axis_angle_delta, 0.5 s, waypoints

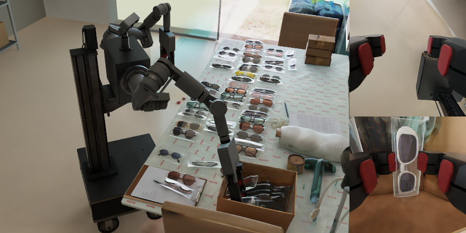R 334 -895 60, 10 -48 -87, -58 -73 34, 29. L 460 434 44, 0 0 -100, 2 -100 0, 106. Base. Head -40 40. Camera -343 -1895 1324, 29 77 -56, 94 -35 0

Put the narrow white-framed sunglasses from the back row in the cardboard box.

right position: -0.3 0.3 0.9; rotation: 0.13 0.94 -0.31 0.1; gripper: 6.2
left position: 0.0 0.0 0.0; rotation: 0.46 0.63 -0.62 0.1
head: 0.1 0.0
